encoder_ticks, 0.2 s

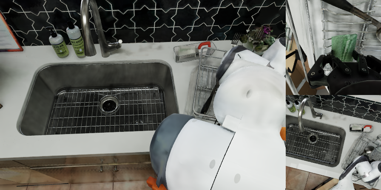R joints -24 17 -60 -116 18 123 59, 570 97 302, 0 0 -100, 89 45 0, 66. Camera 2 143 993, 40 36 -84, 67 -75 0
1773,2240,1369,724,2250,3452,2723,66

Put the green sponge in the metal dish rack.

1769,2246,1372,733,2251,3446,2722,25
